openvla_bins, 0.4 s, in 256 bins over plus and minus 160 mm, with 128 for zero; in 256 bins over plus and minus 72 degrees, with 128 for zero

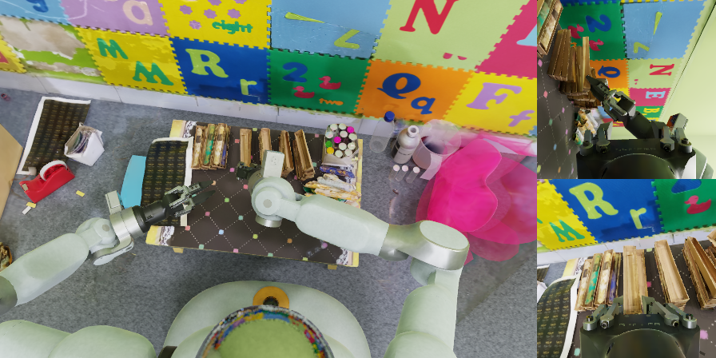R -64 -41 1271, -27 -28 92, 94 13 31, 27. L -144 22 1140, 89 -40 20, 2 -41 -91, 60. Camera 1249, 1 -39 -92

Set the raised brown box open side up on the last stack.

121 123 134 128 136 126 60 128 128 128 128 128 128 151
